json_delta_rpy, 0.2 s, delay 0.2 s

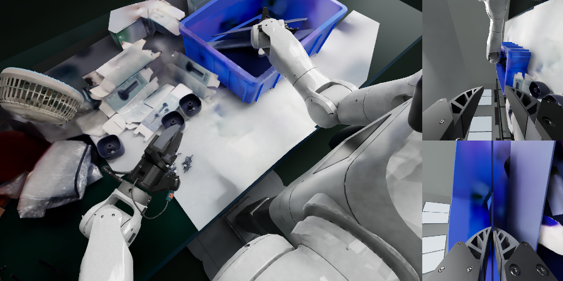R 585 -474 153, 55 -66 -51, -51 22 -83, 2. L 333 133 289, 37 -93 -1, 0 1 -100, 50. Camera 108 203 746, 31 -25 -92, -63 -78 0

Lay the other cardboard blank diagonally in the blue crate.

{"right": {"position": {"x": -0.1, "y": 2.0, "z": -0.7}, "rotation": {"roll": -0.2, "pitch": 0.2, "yaw": -0.6}, "grip": 0.00}}
